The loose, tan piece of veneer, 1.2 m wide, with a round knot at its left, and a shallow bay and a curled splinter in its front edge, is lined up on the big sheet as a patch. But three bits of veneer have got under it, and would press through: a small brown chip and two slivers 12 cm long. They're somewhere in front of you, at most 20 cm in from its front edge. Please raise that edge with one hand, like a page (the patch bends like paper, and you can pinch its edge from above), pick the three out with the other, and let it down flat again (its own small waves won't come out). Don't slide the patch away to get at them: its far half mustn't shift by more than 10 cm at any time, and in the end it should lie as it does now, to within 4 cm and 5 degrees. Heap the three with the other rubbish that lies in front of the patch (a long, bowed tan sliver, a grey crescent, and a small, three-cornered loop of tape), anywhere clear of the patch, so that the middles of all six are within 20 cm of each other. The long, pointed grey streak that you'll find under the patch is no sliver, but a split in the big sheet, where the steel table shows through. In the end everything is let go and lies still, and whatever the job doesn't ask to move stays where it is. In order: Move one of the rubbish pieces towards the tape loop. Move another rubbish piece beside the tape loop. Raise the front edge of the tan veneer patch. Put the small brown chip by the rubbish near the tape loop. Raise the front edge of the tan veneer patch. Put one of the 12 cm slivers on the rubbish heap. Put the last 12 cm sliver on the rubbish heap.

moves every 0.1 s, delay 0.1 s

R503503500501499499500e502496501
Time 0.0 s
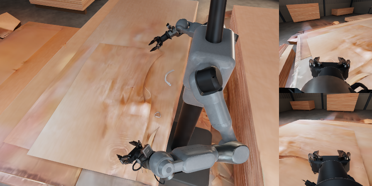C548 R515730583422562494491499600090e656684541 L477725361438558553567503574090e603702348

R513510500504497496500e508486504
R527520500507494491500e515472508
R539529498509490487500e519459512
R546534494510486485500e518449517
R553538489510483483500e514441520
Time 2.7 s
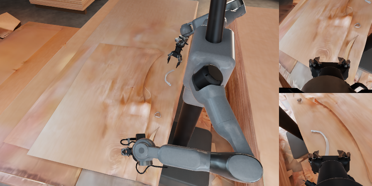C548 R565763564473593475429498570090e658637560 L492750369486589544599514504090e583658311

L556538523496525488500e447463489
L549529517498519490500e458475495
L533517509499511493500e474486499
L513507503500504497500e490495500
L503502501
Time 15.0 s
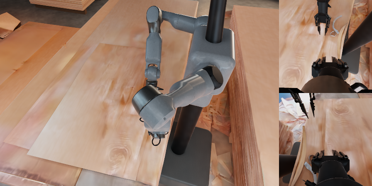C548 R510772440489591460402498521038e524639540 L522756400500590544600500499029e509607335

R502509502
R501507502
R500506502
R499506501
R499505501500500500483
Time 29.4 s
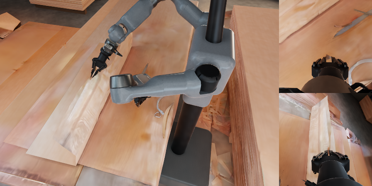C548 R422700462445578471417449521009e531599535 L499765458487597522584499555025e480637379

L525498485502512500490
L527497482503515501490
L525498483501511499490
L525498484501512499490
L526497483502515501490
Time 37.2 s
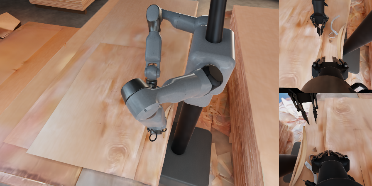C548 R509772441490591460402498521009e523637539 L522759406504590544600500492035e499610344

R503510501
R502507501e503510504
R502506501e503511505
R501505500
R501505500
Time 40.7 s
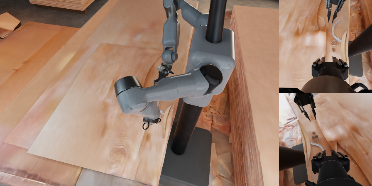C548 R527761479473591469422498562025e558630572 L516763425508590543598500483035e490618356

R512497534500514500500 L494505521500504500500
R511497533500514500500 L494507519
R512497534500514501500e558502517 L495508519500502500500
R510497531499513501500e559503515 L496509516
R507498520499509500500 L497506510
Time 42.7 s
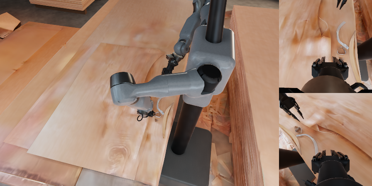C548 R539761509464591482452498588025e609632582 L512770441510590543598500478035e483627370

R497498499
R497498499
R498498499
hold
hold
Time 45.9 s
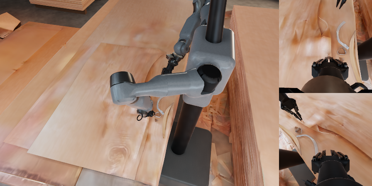C548 R539760509463591482452498588025e609632582 L511767442510590543597500478009e484624369

L484462504
L478463505
L474464506501501501492e514474484
L470467507e512478486
L466470509
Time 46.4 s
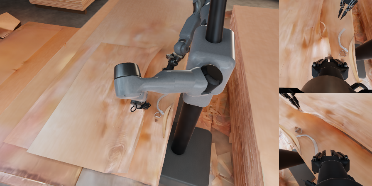C548 R539760509463591482452498588025e609632582 L502749443511590542597499476009e489609364

L463473510
L461475510500501502492
L460472510501501505492
L460469511502500506492e509487493
L465465509502500508492e512487488
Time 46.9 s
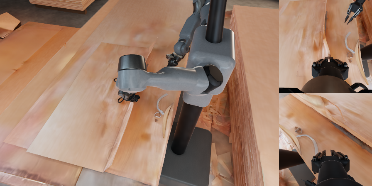C548 R539760509463591482452498588025e609632582 L485736448508590543597503475009e494600362

L467462508503500510492
L471459508503501510492
L472459508503500510492
L469460508503500511492
L468463508503500511492
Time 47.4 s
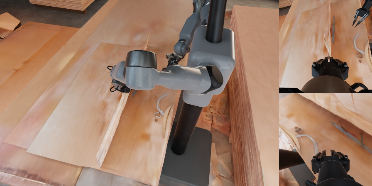C548 R539760509463591482452498588025e609632582 L470717451493588547594521475009e500593357

L464467509503500511492
L460469510503500511492
L461474510503500510492e501501497
L463478510503500509492e499503498
L472485507502499506492
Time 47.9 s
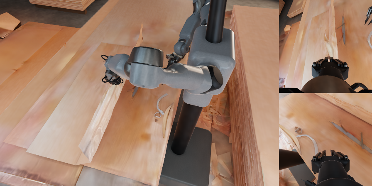C548 R539760509463591482452498588025e609632582 L452704456478584550589538475009e502590357

L471488507502500506492
L466489508502500507492
L468491507502500506492
L471493507502500504492
L473495506501500503492
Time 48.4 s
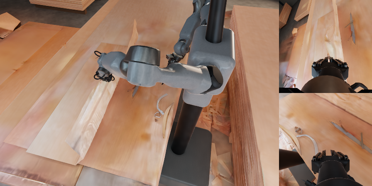C548 R539760509463591482452498588025e609632582 L438700459471580553585547476009e500591360

L475496506501500503492
L479496505501500503492
L485497503
L488497502e496505500
L489498502e496506500
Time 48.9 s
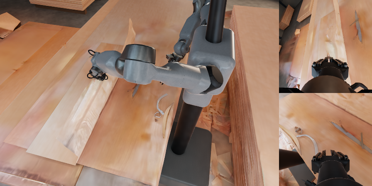C548 R539760509463591482452498588025e609632582 L430699462469579553583550476009e497593363

L490498501
L491498501
L492498502
L493498502
L493498502
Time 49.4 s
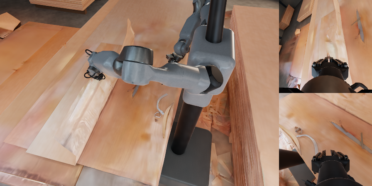C548 R539760509463591482452498588025e609632582 L426699462469579553584550476009e496594364

L493498501
L495498501
L497498500
L499498500
L499498500
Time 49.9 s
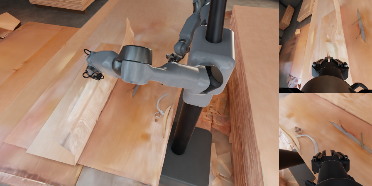C548 R539760509463591482452498588025e608632582 L425699462468578554583550476009e496594365

L499498500
L499498500
L499498500
L499498500
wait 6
R489502511500502499500
R479504522501504499500
R474504528502504500500
R476505526501503499500
R474505528501504498500
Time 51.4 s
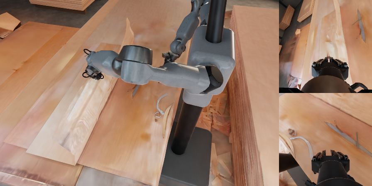C548 R531762518464592484457499590025e604630582 L425699462468578554583550476009e496594365

R474504527502503499500
R474504526502503499500
R475505526501504499500
R475504526501503499500
R476505526501503499500
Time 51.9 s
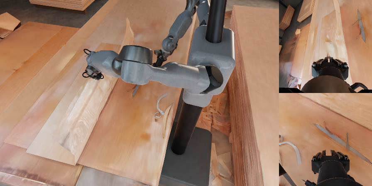C548 R519764530466593488464499593025e596627582 L425699462468578554583550476009e496594365

R473505527501504499500
R475505525501504499500
R475506525502503499496
R476507525501503498500
R477507523501503499500
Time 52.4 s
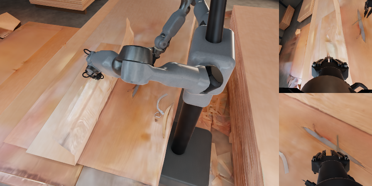C548 R507767543468594491470499595022e587626581 L425699462468578554583550476009e496594365

R485505515
R490507510
R490508510
R489508511
R491507508
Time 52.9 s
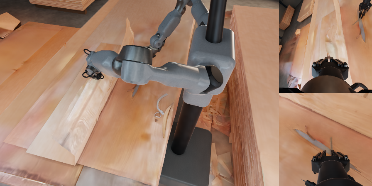C548 R501771550468594492472498596022e580626580 L425699462468578554583550476009e496594365

R493506506
R494505505
R494504505
R494504504
R494504504
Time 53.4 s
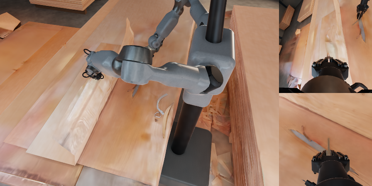C548 R498773552468594492472498596022e577627579 L425699462468578554583550476009e496594365

R495503503
R497501502
R498500500
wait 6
R497503499500501500500
R495506498
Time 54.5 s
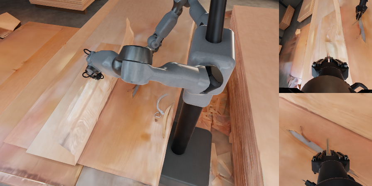C548 R497774553468594492472498596022e575628579 L425699462468578554583550476009e496594365

R495507498
R496506499
R498504499
R499504500
R500505500
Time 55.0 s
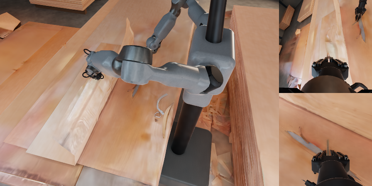C548 R495776552468594492472498596022e572629578 L425699462468578554583550476009e496594365

R500504500500501500495
R500503500500501499495
R501503500500500499480
R502502499500500500482
R503502499500500500489
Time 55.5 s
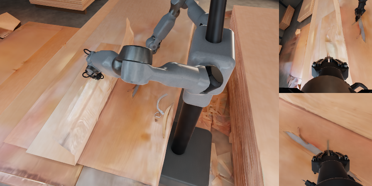C548 R494777552467594493473498596011e571630578 L425699462468578554583550476009e496594365

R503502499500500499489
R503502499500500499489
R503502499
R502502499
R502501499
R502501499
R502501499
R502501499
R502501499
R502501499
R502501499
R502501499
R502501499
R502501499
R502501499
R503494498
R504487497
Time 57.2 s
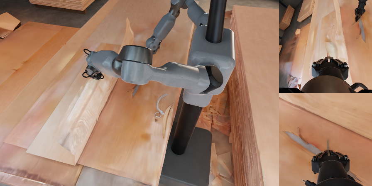C548 R495777552468595493473498596011e573629578 L425699462468578554583550476009e496594365

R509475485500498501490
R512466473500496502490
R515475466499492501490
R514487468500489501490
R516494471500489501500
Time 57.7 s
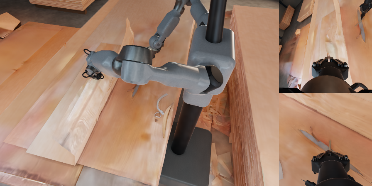C548 R503768539469595489463498593000e579625579 L425699462468578554583550476009e496594365

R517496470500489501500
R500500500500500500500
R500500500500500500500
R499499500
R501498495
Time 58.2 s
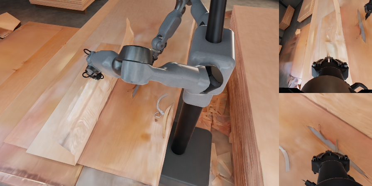C548 R508768533471595487455499589000e579624579 L425699462468578554583550476009e496594365

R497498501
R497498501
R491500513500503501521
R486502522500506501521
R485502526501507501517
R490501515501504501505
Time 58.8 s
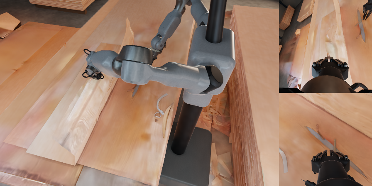C548 R504768539470595489461498592020e579625579 L425699462468578554583550476009e496594365

R492503511
R493506511500502501500
R493506511
R494505508
R493503507
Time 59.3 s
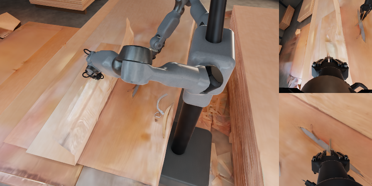C548 R502771543469594489463498593020e578626579 L425699462468578554583550476009e496594365

R494503507500501501500
R494503507
R495503507500501500500
R494502506
R495500503
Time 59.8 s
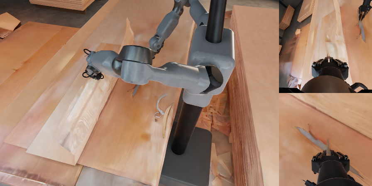C548 R501773546469594490464498593020e577627579 L425699462468578554583550476009e496594365

R497499502
R497498501
R497498501
R497498501
R497499501
R497499501
R498499501
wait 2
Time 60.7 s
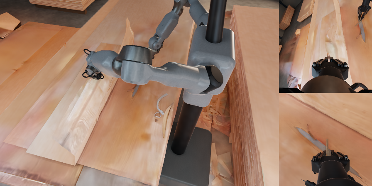C548 R500773546468594490464498593020e576627579 L425699462468578554583550476009e496594365

R498503499500501500500
R497506498
R498508497
R499508497
R499506498501501500500
R501506499
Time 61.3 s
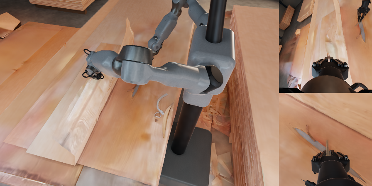C548 R498775546467594491466497594020e573628578 L425699462468578554583550476009e496594365

R502506498
R502506498
R501504500
R501503500500500500480
R501502500500500500480
